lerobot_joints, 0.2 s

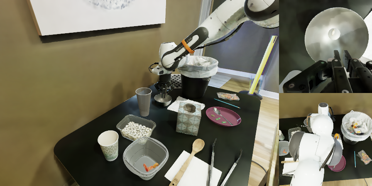R joints -24 50 17 -88 -17 135 -121, 693 -104 89, 0 3 -100, -87 -50 -2, 13. Camera 214 600 562, 63 -62 -47, -72 -70 -4
{"j1.pos": -23.6, "j2.pos": 50.4, "j3.pos": 17.4, "j4.pos": -87.7, "j5.pos": -16.6, "j6.pos": 135.1, "j7.pos": -120.9, "grip.pos": 15}

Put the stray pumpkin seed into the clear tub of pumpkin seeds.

{"j1.pos": -23.0, "j2.pos": 52.9, "j3.pos": 17.0, "j4.pos": -85.9, "j5.pos": -17.8, "j6.pos": 137.3, "j7.pos": -120.7, "grip.pos": 16}
